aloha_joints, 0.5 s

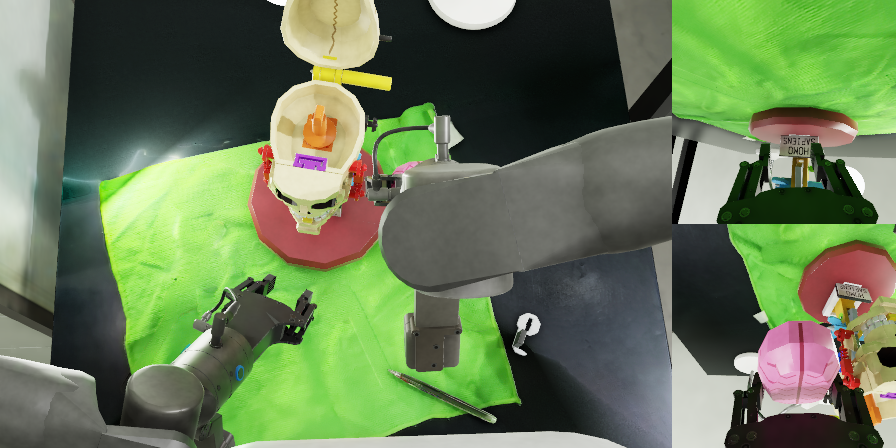R joints 121 21 -125 -125 -10 14 61, 359 -65 218, 44 -2 -90, -2 100 -3, 60. L joints -67 49 126 -130 92 8 -56, 291 68 68, 57 -35 -74, 43 90 -10, 37. Camera 105 19 891, 30 -1 -95, -3 -100 0
[-1.174, 0.852, 2.199, -2.265, 1.611, 0.142, -0.975, 0.52, 2.111, 0.360, -2.181, -2.182, -0.177, 0.237, 1.056, 0.82]

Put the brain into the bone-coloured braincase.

[-1.174, 0.852, 2.199, -2.265, 1.611, 0.142, -0.975, 0.50, 2.162, 0.357, -2.161, -2.175, -0.147, 0.272, 1.055, 0.26]
